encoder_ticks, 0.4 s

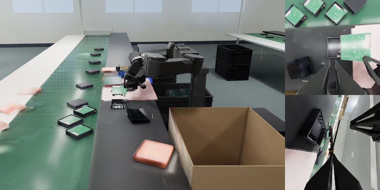R joints -76 26 103 -117 19 5 51, 422 59 106, 74 65 -19, 0 27 96, 2. L joints 99 -41 -94 125 111 80 -51, 425 176 148, 43 -2 -90, -5 -100 0, 14. Camera 475 1723 650, -10 -93 -34, -99 10 0
1188,2347,3216,722,2266,2105,2630,2,3178,1576,976,3476,3308,2961,1473,14

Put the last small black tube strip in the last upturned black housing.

1201,2335,3224,734,2271,2106,2633,0,3179,1576,975,3476,3311,2960,1475,14
